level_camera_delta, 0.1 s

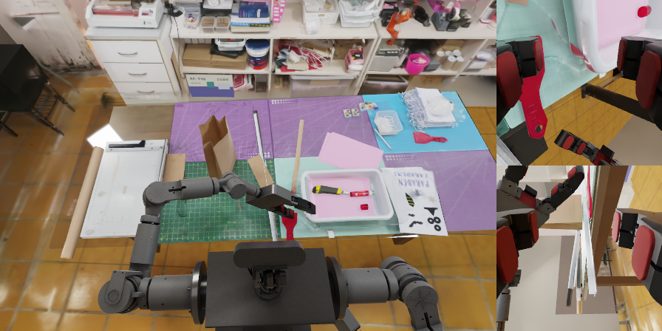R 228 1292 227, -52 0 85, -1 100 0, 106. L 225 1255 468, 72 69 -4, 68 -72 -14, 106. Camera 1325, -2 86 50, 100 2 0

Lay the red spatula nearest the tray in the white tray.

R498501499501500499500 L500502500501500500500
